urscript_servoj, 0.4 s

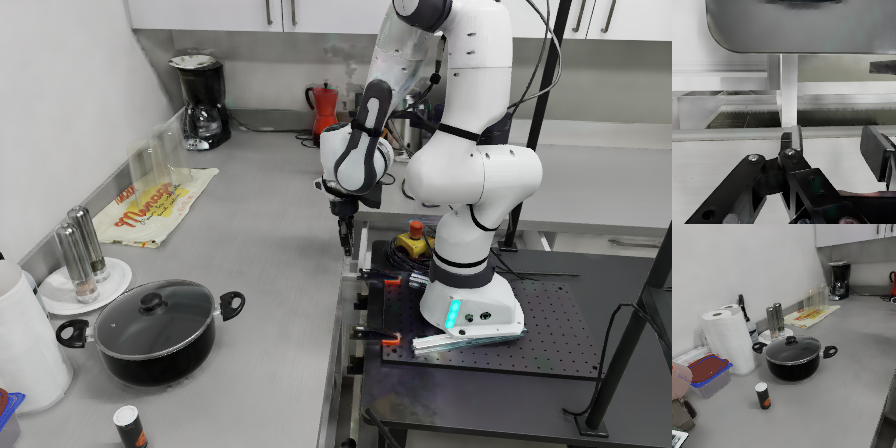R joints -79 15 29 -157 -30 160 -19, 247 -233 61, -12 8 -99, 2 100 8, 47. Camera 181 862 844, 8 -84 -54, -100 -9 0
servoj([-1.3763, 0.2548, 0.5054, -2.7409, -0.5305, 2.8003, -0.3329])
rq_move(119)

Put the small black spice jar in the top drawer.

servoj([-1.3503, 0.0297, 0.8485, -2.7821, -0.0854, 2.6805, -0.3964])
rq_move(64)
